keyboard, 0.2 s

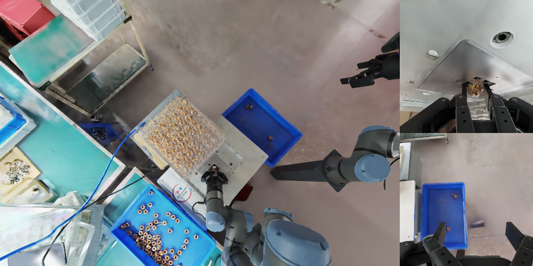R 545 582 361, -28 89 36, 76 -2 65, 88. L 87 986 39, 6 71 70, -100 0 9, 27. Camera 1020, 1 97 23, 100 -1 0

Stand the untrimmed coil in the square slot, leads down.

L> z8
